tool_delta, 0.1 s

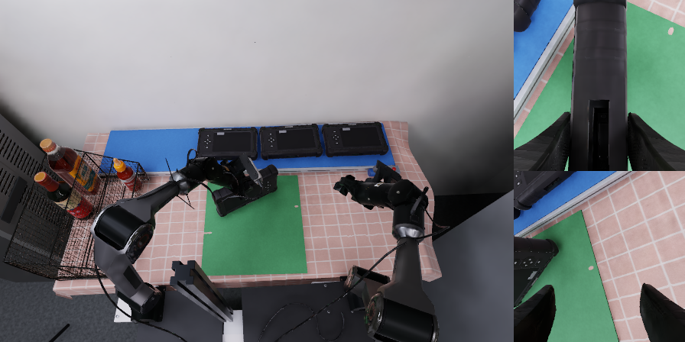R 238 764 389, -34 81 48, 83 50 -25, 59. L -54 843 458, 43 86 26, 46 4 -89, 38. Camera 965, -2 86 51, 100 2 0

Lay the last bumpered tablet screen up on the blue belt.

R500500500500500500501 L516501458501501500462
